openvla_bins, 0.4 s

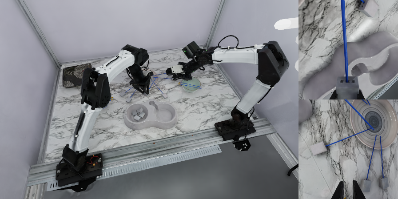R 147 -124 907, -56 36 74, -21 -93 29, 12. L -20 -40 862, 33 72 61, 83 8 -55, 23. Camera 768, 0 -60 -80

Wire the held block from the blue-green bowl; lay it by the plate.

152 125 134 105 162 159 32 101 140 152 153 88 119 27
